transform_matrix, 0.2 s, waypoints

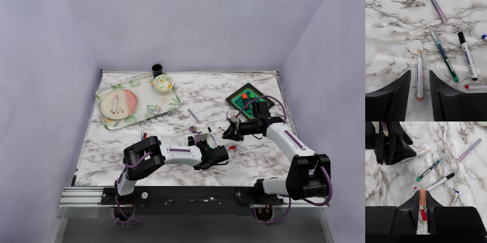R 248 -151 128, 12 85 -51, 99 -15 -2, 11. L 234 -16 65, 85 15 -51, 17 -98 -1, 33. Camera -160 54 966, 50 -1 -87, 0 -100 1
right matrix: 0.091 0.989 0.121 0.248 0.506 -0.150 0.850 -0.151 0.858 -0.016 -0.514 0.128; gripper: 0.011
left matrix: 0.501 0.172 0.848 0.234 0.079 -0.985 0.153 -0.016 0.862 -0.009 -0.507 0.065; gripper: 0.033

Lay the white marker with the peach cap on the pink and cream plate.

right matrix: 0.098 0.987 0.125 0.248 0.509 -0.158 0.846 -0.151 0.855 -0.019 -0.518 0.127; gripper: 0.000
left matrix: 0.505 0.157 0.848 0.231 0.064 -0.987 0.145 -0.013 0.860 -0.018 -0.509 0.037; gripper: 0.032
